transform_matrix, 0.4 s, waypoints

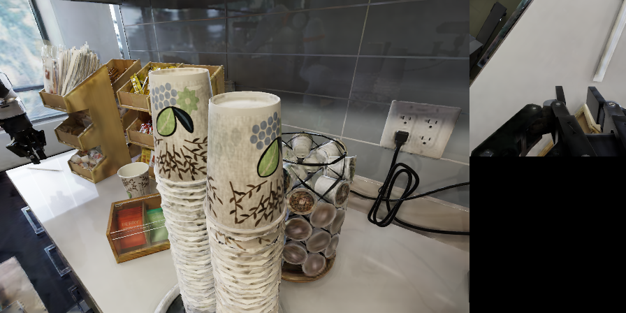R 459 -325 84, -9 -9 -99, 61 -79 2, 30. Camera -556 -168 456, 54 -71 -46, -80 -60 -2
matrix: 0.789 0.608 -0.094 0.459 0.601 -0.794 -0.092 -0.325 -0.131 0.016 -0.991 0.084; gripper: 0.030

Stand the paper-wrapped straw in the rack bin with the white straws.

matrix: 0.871 0.442 -0.215 0.509 0.429 -0.897 -0.105 -0.359 -0.240 -0.001 -0.971 0.048
